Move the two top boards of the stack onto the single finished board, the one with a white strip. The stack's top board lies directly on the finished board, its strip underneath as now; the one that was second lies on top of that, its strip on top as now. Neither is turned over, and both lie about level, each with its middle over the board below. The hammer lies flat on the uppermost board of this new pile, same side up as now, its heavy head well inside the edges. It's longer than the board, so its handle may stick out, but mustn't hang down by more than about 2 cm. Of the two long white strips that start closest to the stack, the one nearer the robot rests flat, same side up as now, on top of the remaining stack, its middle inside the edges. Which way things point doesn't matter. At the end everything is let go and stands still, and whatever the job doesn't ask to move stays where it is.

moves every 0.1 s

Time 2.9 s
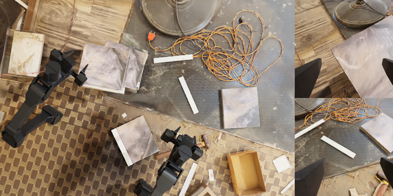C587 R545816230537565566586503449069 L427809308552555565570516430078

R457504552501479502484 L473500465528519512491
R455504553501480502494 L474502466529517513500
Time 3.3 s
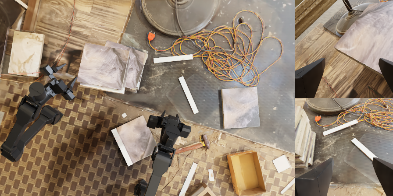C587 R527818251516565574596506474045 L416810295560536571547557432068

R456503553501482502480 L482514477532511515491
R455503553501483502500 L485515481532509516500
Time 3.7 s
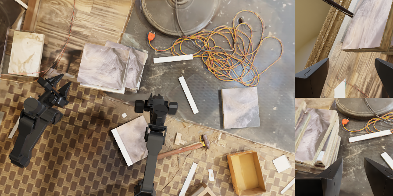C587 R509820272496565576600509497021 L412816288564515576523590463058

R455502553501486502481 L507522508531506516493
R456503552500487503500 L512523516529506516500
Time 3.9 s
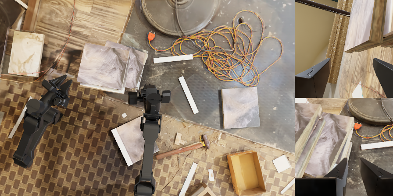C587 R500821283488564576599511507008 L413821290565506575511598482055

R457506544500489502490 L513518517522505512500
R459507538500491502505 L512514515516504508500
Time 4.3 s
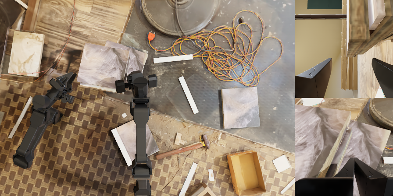C587 R485825296478564574598513517000 L417825295569498573501600501054

R486507504
R497502501
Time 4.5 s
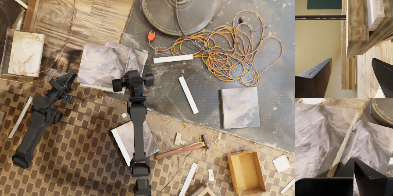C587 R483826297479564574598513517000 L417825295569498573501600501054

hold
hold
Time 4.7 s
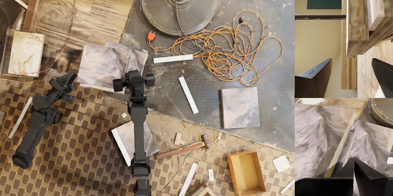C587 R483826297479564574598513516000 L417825295568498573501600501054

hold
hold
R493500503 L502501498500501500500
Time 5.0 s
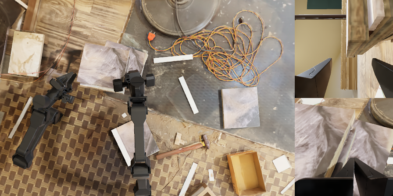C587 R483826297479564574598513517000 L417825295569498573501600501054

R486502505 L504501497500502500500
R483502505 L505501496500503500500
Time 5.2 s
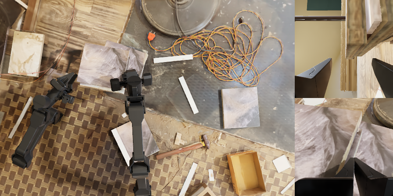C587 R479826298479564574598513517000 L418825294570499572501600501054

R485502504 L506500496500503500500
R486501503 L506501496500503500500
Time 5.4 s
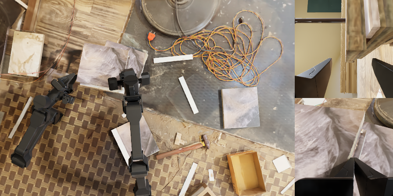C587 R477826299480564574598512516000 L419825294571499570501600501054

R485500503 L506501496500504500500
R485500503 L505500497500503500500
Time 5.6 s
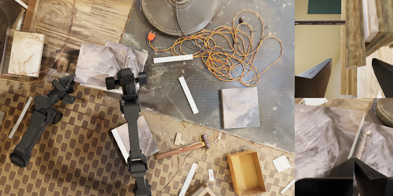C587 R474826299480564574598512516000 L420826293573499569501600501054

R488500502 L505500497500503500500
R493501501 L502500498
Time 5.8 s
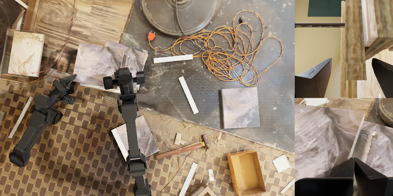C587 R472826300480564574598512516000 L421826293574499568501600501054

R496502501
hold
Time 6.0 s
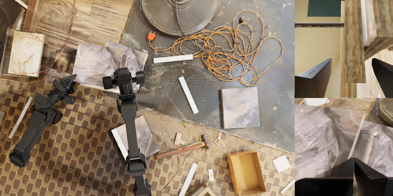C587 R472826300480564574598512516000 L421826293574499567501600500054

hold
hold
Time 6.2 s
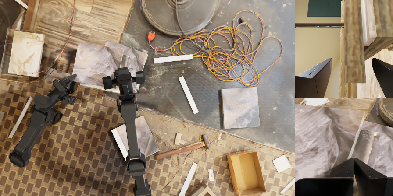C587 R472826300480564574598512516000 L421826293574499567501600500054

hold
R511497497 L501499498500500500460
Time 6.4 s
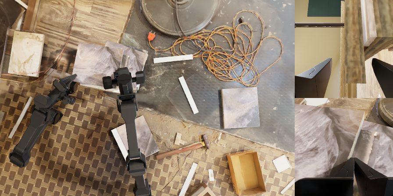C587 R472826300479564574598512517000 L421826292574499567501600500047

R522493495 L502499497500500500460
R541497487498500498514 L501499498500500500460
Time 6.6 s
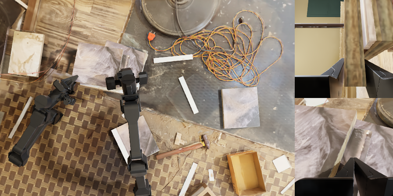C587 R478825298479565573598513517000 L422826292574499567501600500019

R553502480497499495507 L500499499500500500481
R558513474495499492512 L500499499500500500483
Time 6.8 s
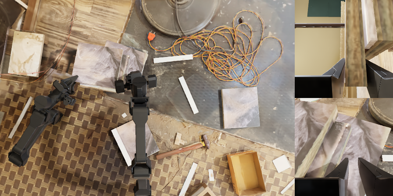C587 R489826294481567572598509517008 L422826292574499567501600500017

R559521471493498491500 L500500500500500500483
R558526469493498492517 L500499500500500500483
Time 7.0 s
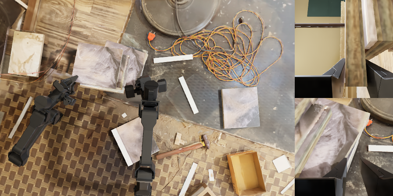C587 R501830288484572568598504518016 L422826292574499567501600500017

R557527469493499493500
R556531471493500494512 L500491500
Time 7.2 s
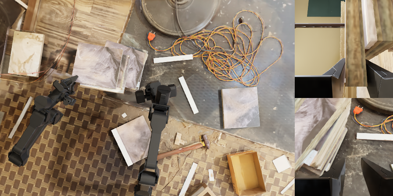C587 R512836281487576564598501518022 L422825292574500567501600500017

R554532472494499494506 L500483500
R554536472494499495511 L500478499
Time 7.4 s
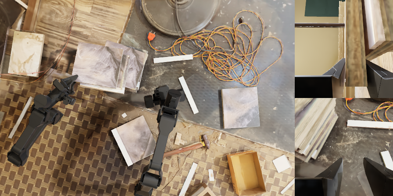C587 R523842275489579561598499519029 L422824292574502567499600497017

R553538472494500496506 L500479500
R552538472494501498511 L500484499
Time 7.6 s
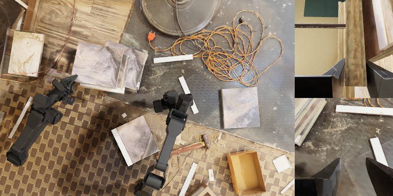C587 R534850270491581557598497519035 L422821292574503567499600497017

R552538472494501498507 L499492500
R553538473495500499512 L499496500
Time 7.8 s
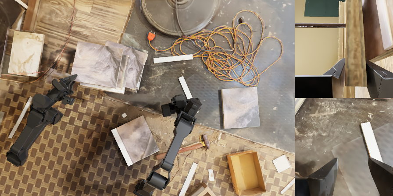C587 R544857264492584554598497519042 L422820292574503567499600497017

R553539472495500499507 L500496500
R550537473496500500510 L500496499
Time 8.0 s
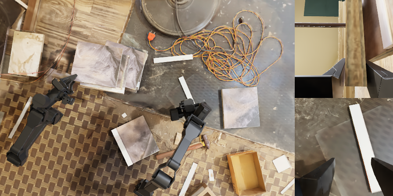C587 R554865258492585552598498519049 L422820292574503567499600497017

R547535475496500500505 L500496499
R535526482498500500507 L500496500
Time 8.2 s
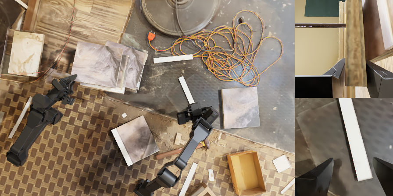C587 R563872253491586550598499519054 L422820292574502567499600498017

R525517487
R512508494
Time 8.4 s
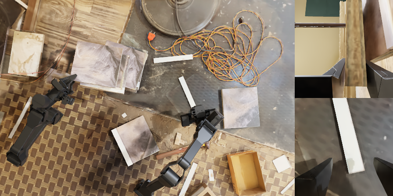C587 R567875251491586550598499519056 L422819292574502567499600498017

R505502498
hold
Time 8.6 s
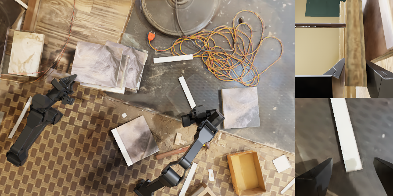C587 R567875251491586550598499519056 L422819292574502567499600498017

hold
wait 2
L507500490500505500490
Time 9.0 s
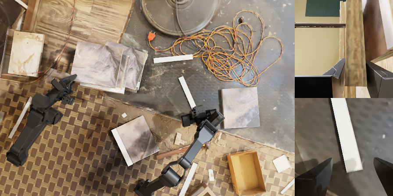C587 R567875251491586550598499519056 L422819292574502567499600498017

L515499481500510500490
L526498467500518500490
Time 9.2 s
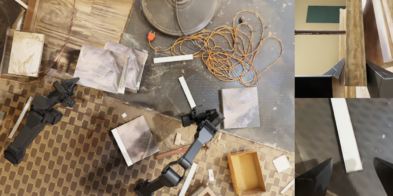C587 R567875251491586550598499519056 L426819287580502560499600498017

L532498458500523500490
L536497452500526500490
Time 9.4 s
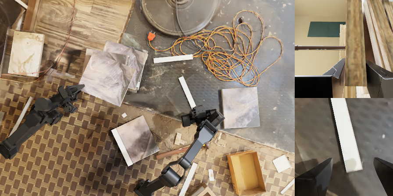C587 R567875251491586550598499519056 L433819278589502545499600498017

L537497452499526500490
L537497451499525500490
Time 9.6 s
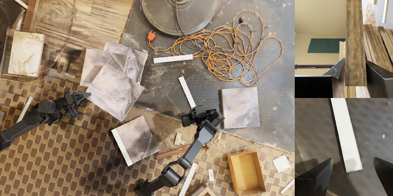C587 R567875251491586550598499519056 L441818268596503528498600498017

L537497452499524500490
L536498452499523501490
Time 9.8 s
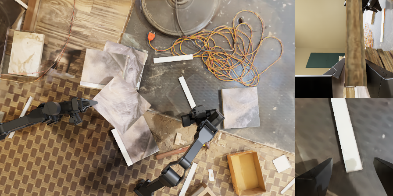C587 R567875251491586550598499519056 L448818258599503511497600498017

L536499453499521501490
L534509453498519502490
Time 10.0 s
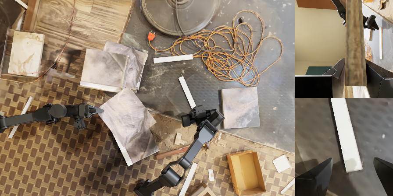C587 R567875251491586550598499519056 L455818248600504496496600497017

L532517453497517503490
L523534463496512507490
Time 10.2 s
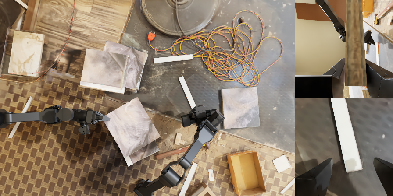C587 R567875251491586550598499519056 L461823239599507485492600496017

L515546471495509509490
L506556483494505511490
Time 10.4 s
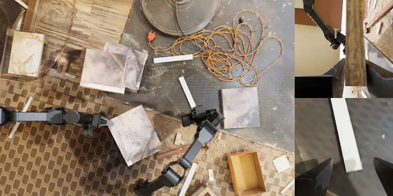C587 R567875251491586550598499519056 L464833234597513480485599493017

L499559490494502512490
L496556495494500510490
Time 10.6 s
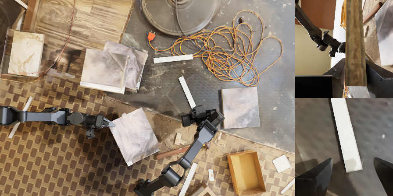C587 R567875251491586550598499519056 L463845233595520478477597489017

L496554496495500509490
L497542497497501506490
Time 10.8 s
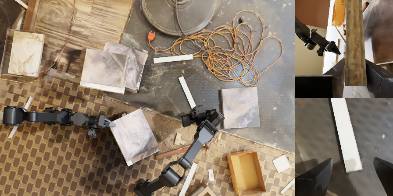C587 R567875251491586550598499519056 L462855232594525478471595486017

L498532498498501504490
L499523499
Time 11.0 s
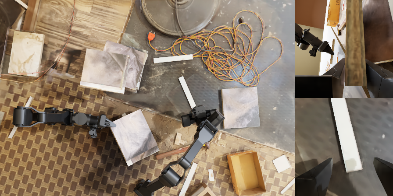C587 R567875251491586550598499519056 L462861232594527477469594485017

L499518500
L500510500500500500509
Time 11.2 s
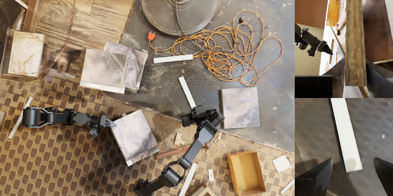C587 R567875251491586550598499519056 L463863232594526477470594485017

L498506500
L499507500500499504514
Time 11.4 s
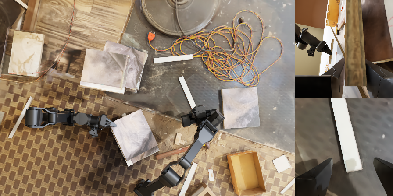C587 R567875251491586550598499519056 L463864231594526477470594485020

L499510500500499507513
L500513501500498510521
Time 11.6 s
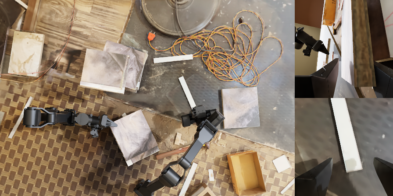C587 R567875251491586550598499519056 L463865231592531478465593484036

L500515501500498512509
L500517501500498513520
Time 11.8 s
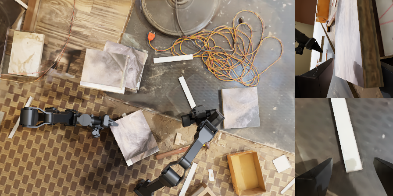C587 R567875251491586550598499519056 L463868232590538479458589484049

L500517501501498513508
L500516501501498513520
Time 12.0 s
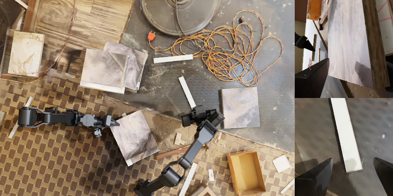C587 R567875251491586550598499519056 L463871232587546480451586484062

L500516501501498513509
L499515501501498512519
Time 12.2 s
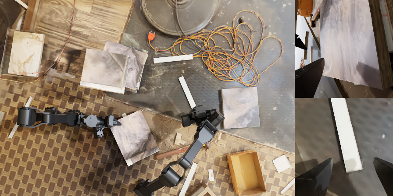C587 R567875251491586550598499519056 L464873232583553482445582484075

L498515501501498512507
L499510501500499507506
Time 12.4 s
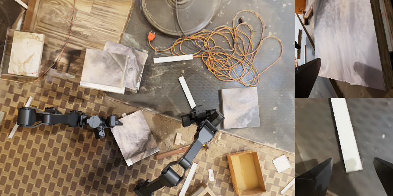C587 R567875251491586550598499519056 L464875232580557483440578483082

L498506500500500503500
L497505500
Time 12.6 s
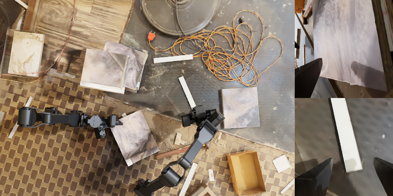C587 R567875251491586550598499519056 L464875232580558483440578483081

L497504500
L497504501
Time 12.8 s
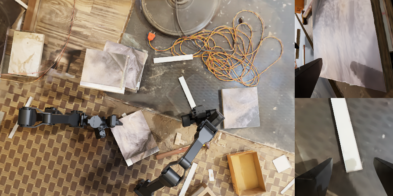C587 R567875251491586550598499519056 L464875232580558483440578483081

L496505501
L497503501
